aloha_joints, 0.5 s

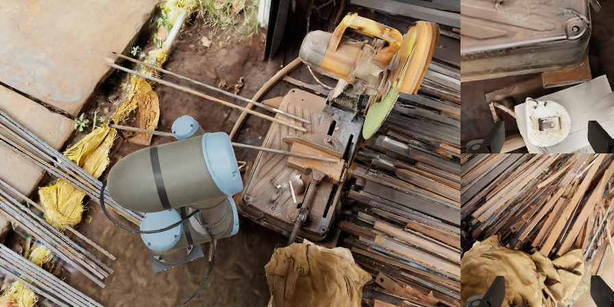R joints -73 -55 -112 -78 83 14, 375 -276 598, 47 0 -88, 2 -100 1, 88. L joints -6 -90 -157 -35 72 135, 234 396 147, 29 -26 -92, -74 -67 -5, 86. Camera 112 -20 1420, 12 35 -93, 94 -34 0
[-0.097, -1.578, -2.735, -0.611, 1.257, 2.352, 0.98, -1.266, -0.954, -1.946, -1.364, 1.457, 0.248, 1.00]

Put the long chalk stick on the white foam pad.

[-0.746, -1.448, -2.480, -0.857, 1.415, 2.289, 0.45, -1.266, -0.954, -1.946, -1.364, 1.457, 0.248, 1.00]
